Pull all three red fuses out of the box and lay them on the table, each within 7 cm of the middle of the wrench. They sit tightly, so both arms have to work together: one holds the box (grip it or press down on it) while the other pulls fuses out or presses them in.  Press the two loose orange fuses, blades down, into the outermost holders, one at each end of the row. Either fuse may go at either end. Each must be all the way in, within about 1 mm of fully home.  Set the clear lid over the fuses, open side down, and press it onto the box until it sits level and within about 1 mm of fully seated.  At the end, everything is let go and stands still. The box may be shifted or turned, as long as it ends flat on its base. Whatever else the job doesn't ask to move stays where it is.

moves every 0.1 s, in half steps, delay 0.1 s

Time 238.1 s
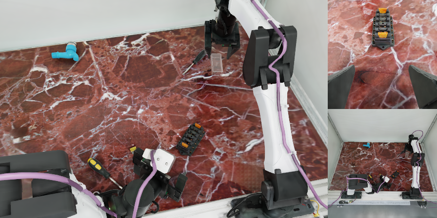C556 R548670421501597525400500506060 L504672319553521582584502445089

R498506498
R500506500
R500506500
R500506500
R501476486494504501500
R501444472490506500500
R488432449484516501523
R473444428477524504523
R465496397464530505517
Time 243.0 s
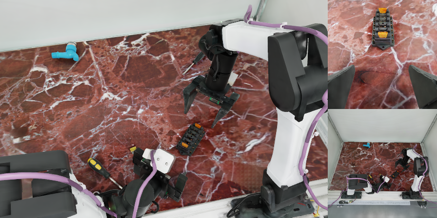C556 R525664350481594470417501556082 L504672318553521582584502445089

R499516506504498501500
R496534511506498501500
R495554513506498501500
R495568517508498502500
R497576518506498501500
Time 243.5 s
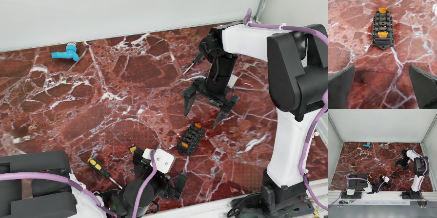C556 R525667350481594472417500556082 L504672318553521582584502445089

R497582514
R498584512
R498582510500500498500
R500568508500500498500
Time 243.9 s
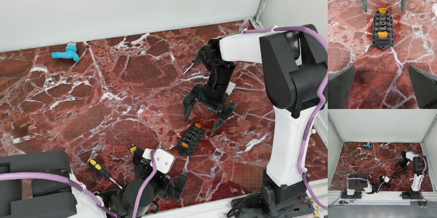C556 R525675350481594472417500556082 L504672318553521582584502445089

R501556504498500498500
R502540502498500498487
R501532504498500498487
R501528504498500498490
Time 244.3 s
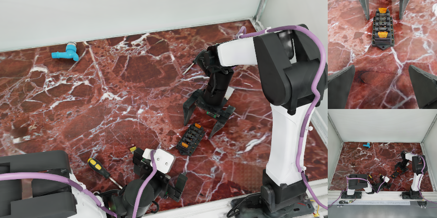C556 R525680350481594472417500556071 L504672318553521582584502445089

R502526502
R502526502
R502526502
R502522502
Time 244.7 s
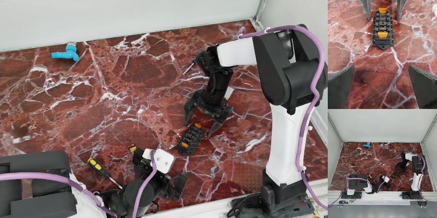C556 R525681350481594471417500556070 L504672318553521582584502445089

R502514502
R502506502500498498460 L507484507501500504460
R504506503502498498460 L513468515503502507460
R504506503500498498460 L528448532503504505460
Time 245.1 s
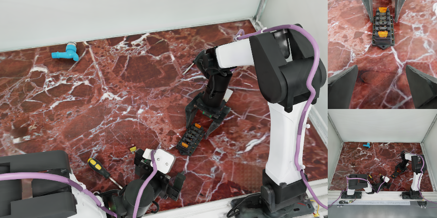C556 R525682350481593470417501556056 L503673318553523582583504445065

R504506503502498498460 L546422548507504495480
R504506503502498498460 L553412561508504489484
R506506503502498498460 L539438542505504493494
R507512505503498494490 L537460542503504494500
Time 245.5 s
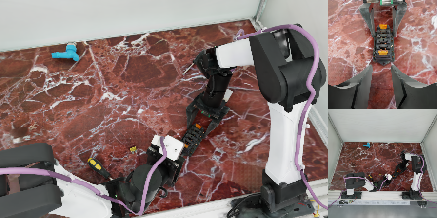C556 R525682350480593470417501556053 L508665325553520582584505445032

R511518508505498493490 L537472542502502492500
R511522508505496493490 L541472549504502491500
R512524511505496493490 L540482547504500491500
R513524509506496491490 L528492532
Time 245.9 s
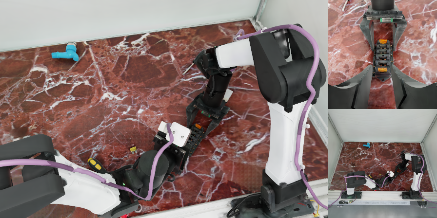C556 R525682350480593470417501556053 L513662331553518583584504446032

R518532512508496489490 L520494520501502494500
R520538514509496487490 L515490515502502492500
R523542517511496486490 L513492515504500491500
R523542517511494486490 L514488513504500491500
